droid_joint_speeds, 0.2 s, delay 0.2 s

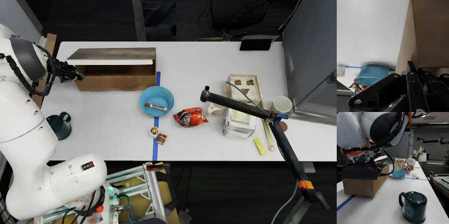R joints 9 35 6 -102 -43 106 139, 567 -13 133, -18 -67 -72, 98 -22 -5, 4. Camera -167 -259 1012, 43 -13 -89, -28 -96 0

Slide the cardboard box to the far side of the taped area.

[0.18, 0.21, 0.05, 0.35, 0.09, -0.25, 0.08, 1.00]
